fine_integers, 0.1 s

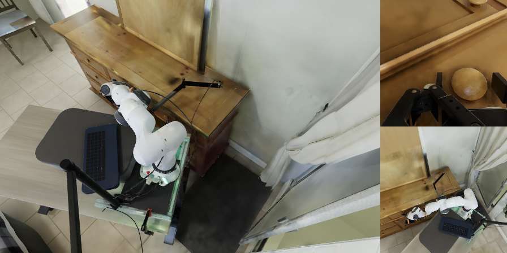R 661 577 -191, 72 15 -68, 38 73 57, 66. Camera -402 -213 1071, 53 11 -84, 20 -98 0
66134,57740,-19076,7878,22490,5387,6641

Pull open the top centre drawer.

66389,58015,-18899,7658,22367,5663,6640
